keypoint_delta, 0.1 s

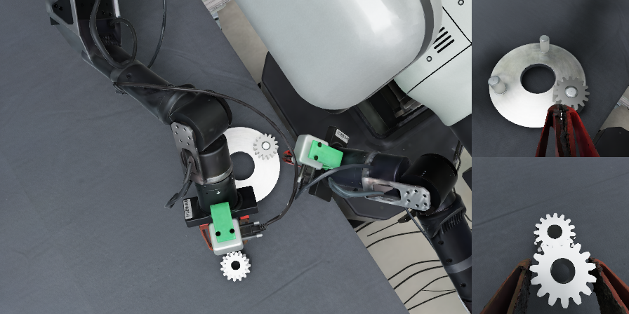R -13 928 18, 14 72 -68, -98 1 -20, 42. L 88 936 145, -77 59 24, 30 0 95, 0. Camera 1012, 0 99 16, 100 0 0

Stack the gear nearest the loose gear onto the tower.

R504497495487498496514498501 L498497505498499500498499500
